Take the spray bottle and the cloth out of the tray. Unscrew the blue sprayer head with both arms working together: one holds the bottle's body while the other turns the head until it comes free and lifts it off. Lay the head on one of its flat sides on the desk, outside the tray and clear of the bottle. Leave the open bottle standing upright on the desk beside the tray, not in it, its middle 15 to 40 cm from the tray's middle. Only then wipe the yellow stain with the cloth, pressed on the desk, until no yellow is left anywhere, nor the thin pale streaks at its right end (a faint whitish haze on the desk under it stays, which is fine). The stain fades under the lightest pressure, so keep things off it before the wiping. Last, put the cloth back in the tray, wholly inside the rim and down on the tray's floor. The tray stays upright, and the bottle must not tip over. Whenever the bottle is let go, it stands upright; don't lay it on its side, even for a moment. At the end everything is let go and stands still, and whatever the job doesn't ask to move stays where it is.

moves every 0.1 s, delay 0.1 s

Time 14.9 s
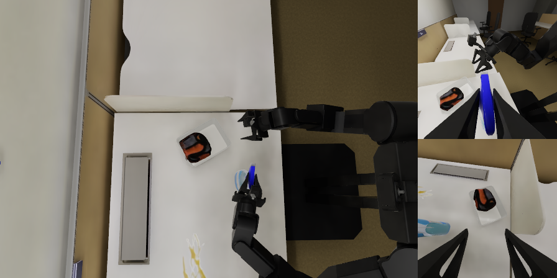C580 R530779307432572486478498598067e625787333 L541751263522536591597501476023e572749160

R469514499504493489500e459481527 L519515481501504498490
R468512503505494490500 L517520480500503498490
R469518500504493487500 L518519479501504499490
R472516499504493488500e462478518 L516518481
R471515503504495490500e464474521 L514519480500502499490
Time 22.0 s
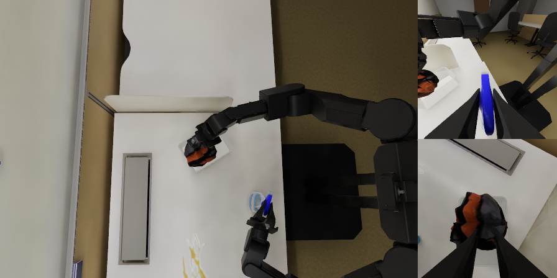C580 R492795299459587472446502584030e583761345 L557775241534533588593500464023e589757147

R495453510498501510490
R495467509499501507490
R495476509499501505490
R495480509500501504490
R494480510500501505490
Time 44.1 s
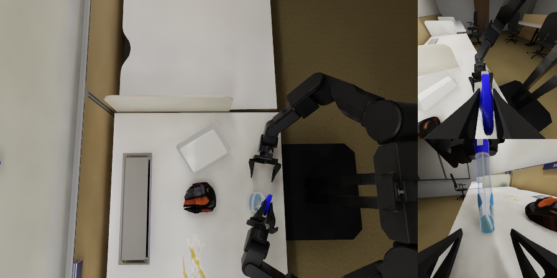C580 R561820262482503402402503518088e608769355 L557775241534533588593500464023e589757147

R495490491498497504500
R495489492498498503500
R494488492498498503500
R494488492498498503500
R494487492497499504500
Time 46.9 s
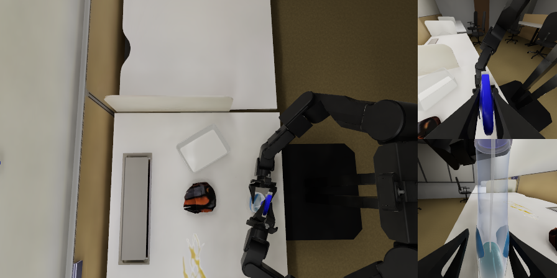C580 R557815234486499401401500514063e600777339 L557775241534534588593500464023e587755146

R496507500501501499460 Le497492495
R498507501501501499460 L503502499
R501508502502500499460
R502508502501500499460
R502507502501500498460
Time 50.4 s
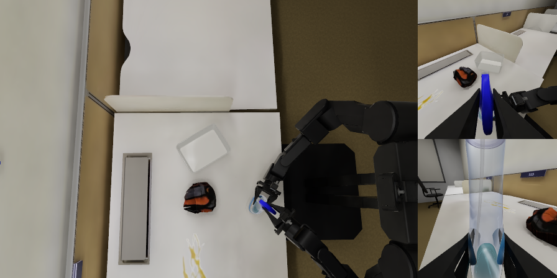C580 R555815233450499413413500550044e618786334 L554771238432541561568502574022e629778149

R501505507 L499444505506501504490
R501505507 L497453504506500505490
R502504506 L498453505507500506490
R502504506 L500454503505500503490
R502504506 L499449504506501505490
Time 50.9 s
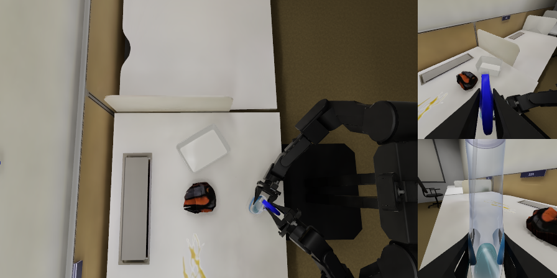C580 R555815233450499413413500550044e619786334 L553754238433541561568501574022e618777153

R501504506 L499446505506501506490
R501504505 L500449503505500504490
R501504505 L500449505507501505490
R501504505 L501449504506502505490
R501504505 L502451503505501504490
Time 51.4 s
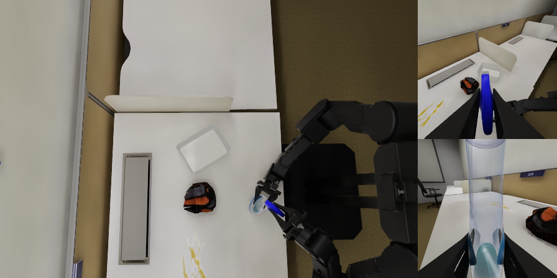C580 R555815233449499414414500551044e619786334 L553738238432541561567500574022e602775158

R501504505 L501450504506501506490
R501504505 L503456505506502505490
R501504505 L503464503504502504490e465475500
R501504505 L503466504505502505490e467471494
R501504505 L505475503501503505490
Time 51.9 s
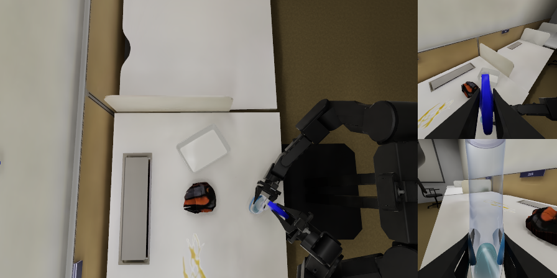C580 R555815233449499414414500551044e619786334 L552722239431537562567500575022e588766161

R501504505 L505482502501502502490
R501504505 L504482503502502502490e482478493
R501504505 L504481504503502504490e482474489
R501504505 L505484502500502504490
R501504505 L506486502502502502490
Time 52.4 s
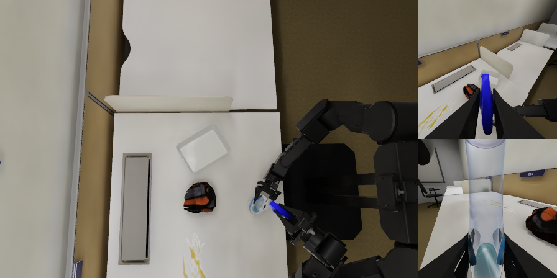C580 R555815233449499414414500551044e619786334 L551718238430538561566500575022e580756156

R501504505 L505484504503503503490e487478492
R501504505 L505485504503503503490e488474488
R501504505 L504490500500502504490
R501504504 L505493503501502502490
R501504505 L506495503
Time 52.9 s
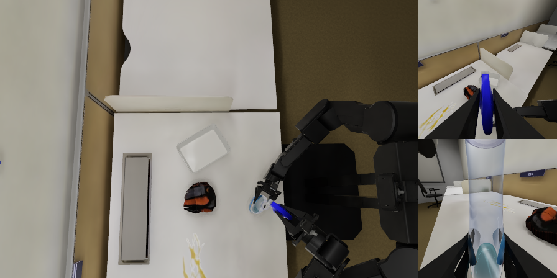C580 R555815233449499414414500551044e619786334 L552716239431537562567500575022e577750154

R501504505 L505493504502502502490
R501504505 L505491503503502503490
R501504505 L503493502502502502490
R501504505 L502496501
R501504505 L500497500
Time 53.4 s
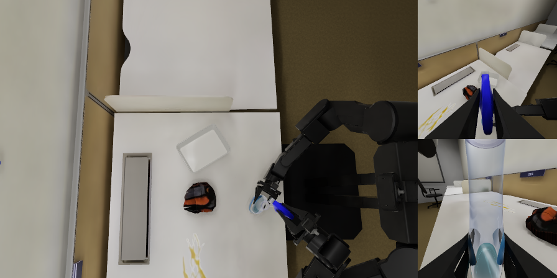C580 R555815233449499414414500551044e619786334 L553715239431536563568500573022e577750154

R501504504 L500498500
R501504505
R501504505
R501504505
R501504505
R501504505 L498503495498501501490
R501504505 L496506489496503501490
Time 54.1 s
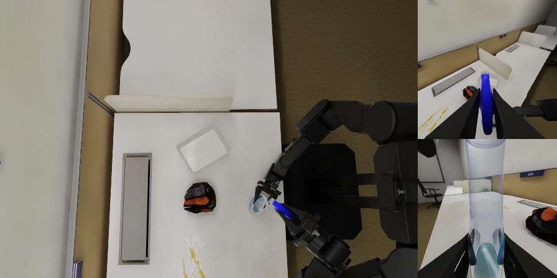C580 R555816233449499414414500551044e619786334 L553714240433534566570501571022e579748150

R501504505 L489512477493502501490e528483454
R501504505 L484517471491501502490e536479447
R501504505 L479524464487500502490
R501503506 L480527464487502500490
R501503506 L481522470491499499490
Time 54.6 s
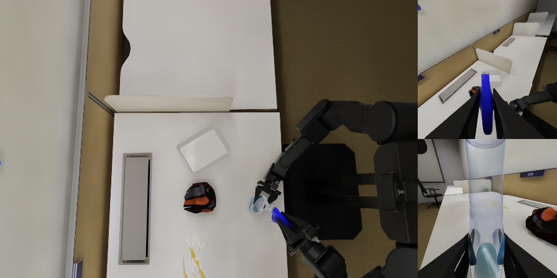C580 R555815233449499414414500551044e619786334 L551719230439539569578518560022e592741133

R502503508 L481523470491497499490
R503503510 L485527472489500501490
R503502511 L485529469488498499490e529490481
R503502513 L484531469488497499490e525493485
R503501515 L486532472488498502490
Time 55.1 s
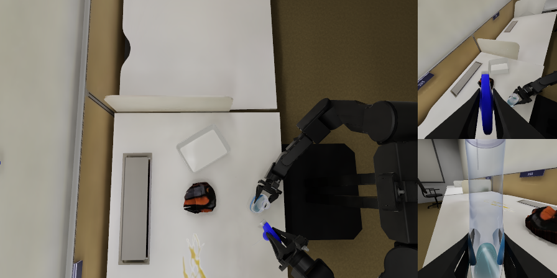C580 R556815235449499414414500551044e621785336 L546730219438547562578534552022e606735122

R503501515 L488535470488497500490
R503501515 L490536472488496499490
R503502515 L491539474487495500490
R503502516 L495544476487496499490
R503502516 L496544476487496499490
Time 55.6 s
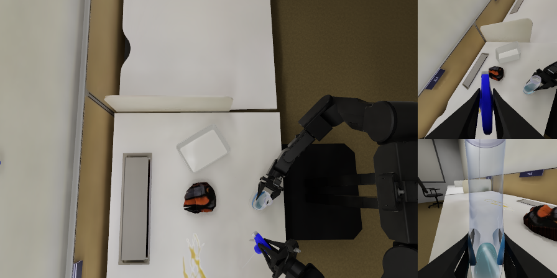C580 R559815239450499414414500550044e622784339 L542743208432554549573550546022e613733118

R503502516 L496544475487495500490
R502503516 L497544476488496499490
R502503516 L499546477487496498490
R502503516 L498545477486495499490e510508500
R503503517 L500546479487496498490e510510501
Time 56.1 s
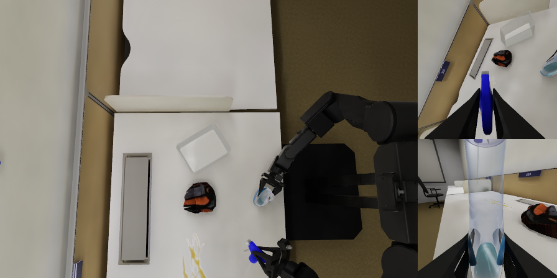C580 R560815242450499414414500550044e624783342 L540758200426558535568563539022e617733117

R502504515 L501546482489497498490
R502505514 L501546484489497498490
R501506513 L503549486488497497490
R501507512 L504549488488497496490
R500508511 L505549489489497495490
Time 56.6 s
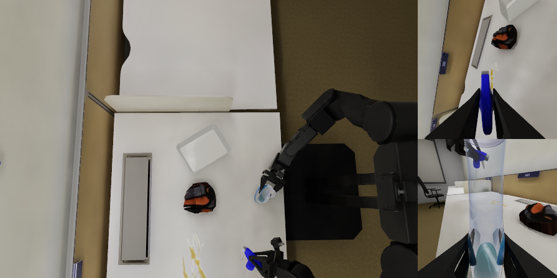C580 R561815245450498414414500550044e625782344 L539777192424562517565572526022e619738119

R500509511 L506550490489497496490
R500509510 L506536493493497496490
R500510509 L507536495493497495490
R499510509 L505539492490498497490
R499511509 L508550492489497495490
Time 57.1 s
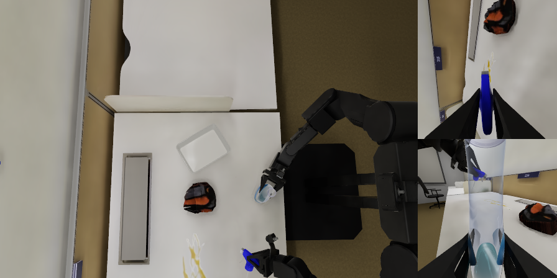C580 R561815245450498414414500550044e625782344 L539789189423564506564575518022e618744122

R499511509 L509539494492497495490
R499511509 L508537495493498495490
R498510509 L506540492490498497490
R498510509 L509549491489497495490
R498511509 L512552493490497494490
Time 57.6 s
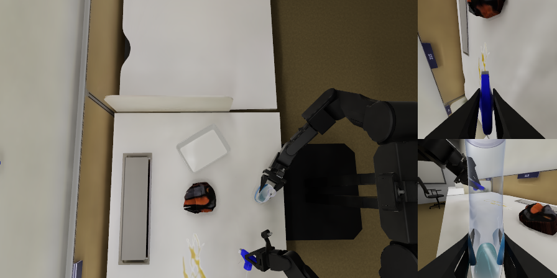C580 R562815245450497414414500550044e625782344 L540805186425566493566575509022e617751126

R499510509 L510549493490498496490e505523515
R499510509 L509542493492498496490e505519513
R499510509 L510539494494498495490
R499510509 L506530493494499498490
R499510509 L507529494495499497490
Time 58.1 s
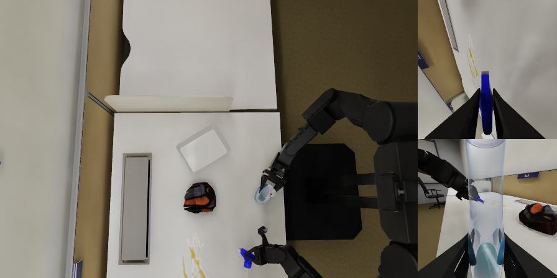C580 R562815245450497414414500550044e625782344 L540820184427566482567575502022e617759132

R499511509 L509525497496499497490
R499510509 L509523497497499497490
R499510509 L510521498498500497490
R499510509 L509520497498500497490
R499510509 L509519497498500497490
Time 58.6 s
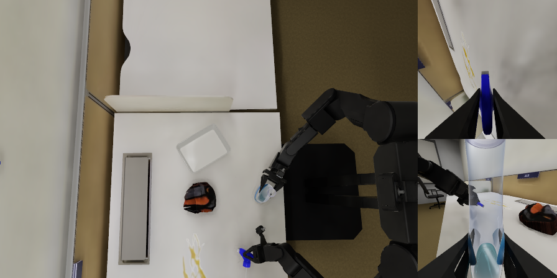C580 R562815245450497414414500550044e625782344 L541825184428566480567574502022e617762134

R499510509 L508516498
R499510509 L509516499
R499510509 L509517499
R499511509 L510518499
R499510508 L510515498
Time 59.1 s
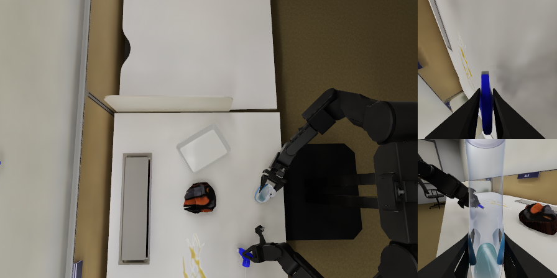C580 R562815245450497414414500550044e625782344 L541828184428566480567574502022e617763135

R499510509 L509512498
R499510509 L508510499
R499510509 L508510499
R499510508 L508510499
R499510508 L507508499
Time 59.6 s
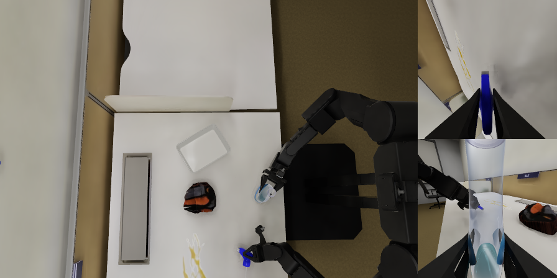C580 R562815245450497414414500550044e625782344 L542830183429567480569573501022e617763135

R499510509 L504504499
R499510508
R499510509
R499510509
R499510508
R499510508
R499510508
R499507506 L500500500500500500529
R499504503 L500500500500500500529
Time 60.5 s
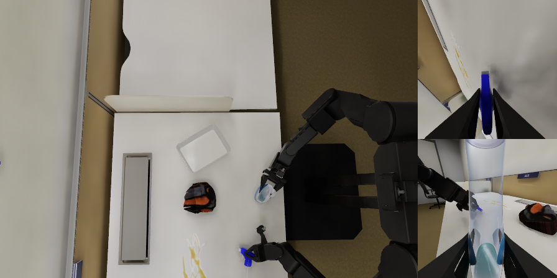C580 R562815245450497414414500550044e625782344 L543831183429567480569573500025e618763135

R500503502 L500500500500500500525
R500501501 L500500500500500500506
R500501501501500500540 L503496501
R500501502500500500540 L506493502
R500500502500500500537 L510487504
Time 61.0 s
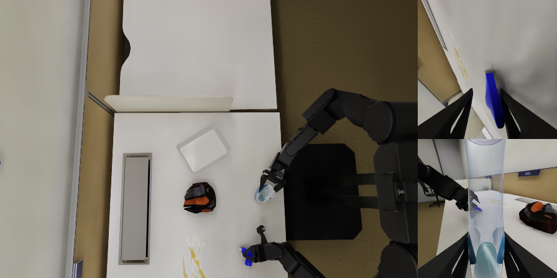C580 R562819246449503414414501551075e625782345 L544830184429568479569572501049e619763135

R496490499498500502516 L512481506
R494485496497500504500 L513476505502500501500
R495485495497500504500 L513474502502498500500
R498486499498499503500 L508472505505496500500
R502488504 L501469507507495501500
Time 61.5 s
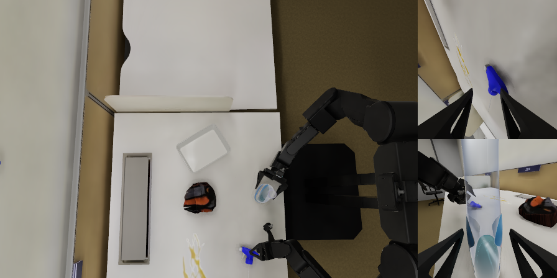C580 R563819247449503414414501551084e627781346 L551823187431570479570571505049e621762134

R506489512 L494468506508492502500
R509491517 L490470506509490501500
R514493521 L483470509512488501506
R515491524 L477470513514486501506
R511488527499502499500 L472467515514486503507
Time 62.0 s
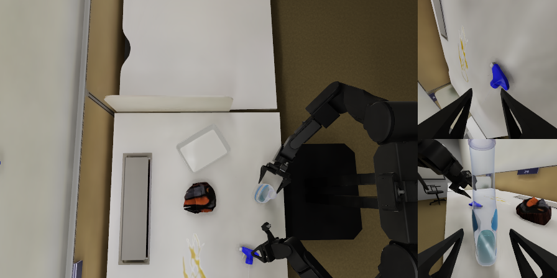C580 R567817255450503414414500550084e630777353 L549814190439576476570565530054e620764135

R508486528501503499500 L470465513514486503500
R500482526503504498500 L473467512514486502505
R494479525504505496500 L472467511513485503500e487514520
R485474524506506496500 L473469513514485502500e485514523
R481473523507507495500 L474472514515485501500
